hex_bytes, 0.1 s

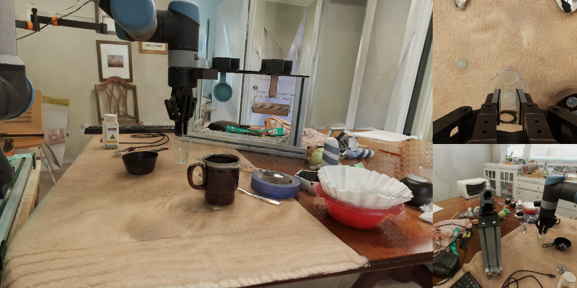R -85 137 713, 0 100 0, -39 0 -92, 16. Camera 245, 1 24 97, 100 -5 0

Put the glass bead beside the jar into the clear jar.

8027FC812800800800ECF
